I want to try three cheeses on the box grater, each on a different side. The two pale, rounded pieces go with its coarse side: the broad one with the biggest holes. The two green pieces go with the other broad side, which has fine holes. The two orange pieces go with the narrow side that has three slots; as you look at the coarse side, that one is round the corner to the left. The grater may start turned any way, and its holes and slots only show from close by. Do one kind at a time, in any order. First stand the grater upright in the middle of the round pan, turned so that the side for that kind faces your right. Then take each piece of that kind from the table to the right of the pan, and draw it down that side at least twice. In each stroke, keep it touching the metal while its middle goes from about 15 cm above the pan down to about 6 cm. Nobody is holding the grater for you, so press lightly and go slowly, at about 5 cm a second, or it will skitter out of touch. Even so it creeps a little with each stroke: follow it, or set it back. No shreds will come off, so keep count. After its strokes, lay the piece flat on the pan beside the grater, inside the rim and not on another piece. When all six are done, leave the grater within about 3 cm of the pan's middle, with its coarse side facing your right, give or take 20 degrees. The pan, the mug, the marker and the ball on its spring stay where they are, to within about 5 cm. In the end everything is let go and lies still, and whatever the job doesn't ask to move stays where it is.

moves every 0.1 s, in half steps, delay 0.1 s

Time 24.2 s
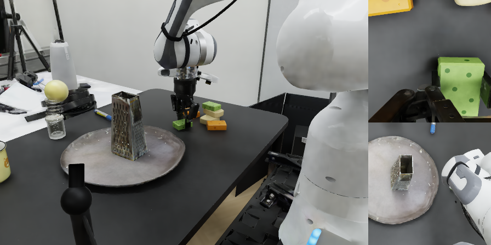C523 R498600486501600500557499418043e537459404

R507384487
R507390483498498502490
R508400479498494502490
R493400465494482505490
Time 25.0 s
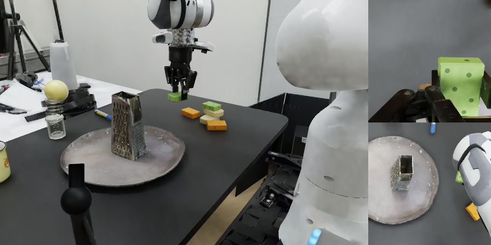C523 R491573481499600494569497428043e540448394

R393436381484454519490
R411454386487462517490
R430466394489468515490
R450476404493480509490
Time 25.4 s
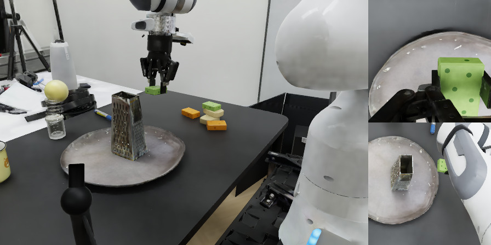C523 R474566467493599487582498443043e539445389

R461482411495488508490
R472486420498494506490
R480488428
R492488449
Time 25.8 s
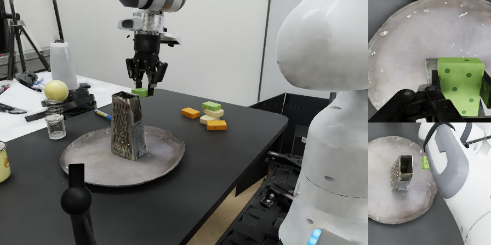C523 R467565457493598484585498448043e538443386

R501488466
R506490478
R505490482
R505492482
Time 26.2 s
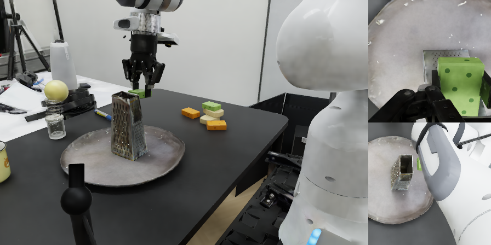C523 R467565455492598484586498448043e538442384

R507492485
R507494489
R506496495
R504500498
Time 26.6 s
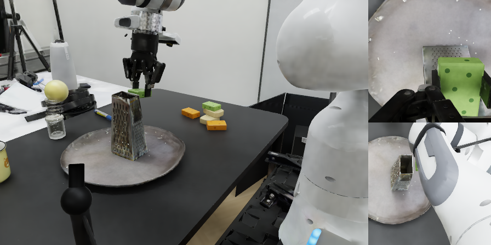C523 R467563453491598485585500447043e539440382

hold
R500504504
R498502504
R496502504
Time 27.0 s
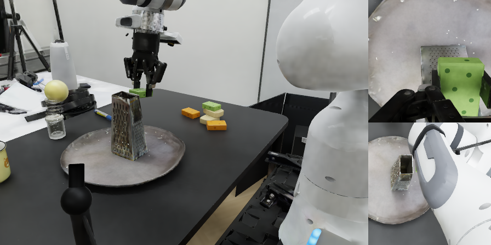C523 R468563453491598485585500447043e539440381

R496502502
R496502502
R496502502
R496502502
R496502502
R496502502
R496502502
R496502504
R496502504
R496502504
R496500504
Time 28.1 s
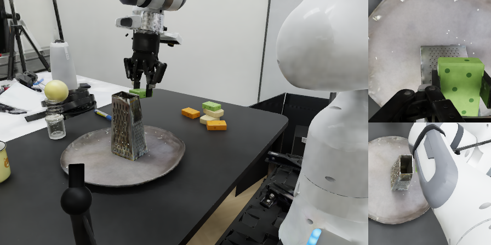C523 R468564453491598485585500447043e539440382

R498500504
hold
hold
hold
